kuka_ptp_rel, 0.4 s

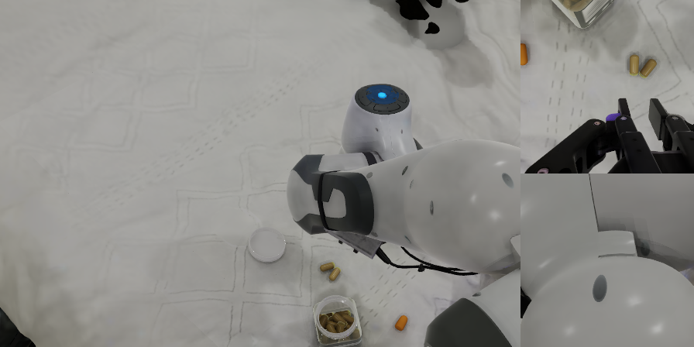R joints -3 45 -18 -99 20 141 41, 625 -224 98, 0 0 -100, 96 28 0, 24. Camera 268 243 1011, 49 -37 -79, -61 -80 0

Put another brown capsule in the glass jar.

PTP_REL {A1 0.14, A2 0.15, A3 -0.05, A4 -0.02, A5 0.14, A6 0.17, A7 -0.04}
GRIP(24.6)
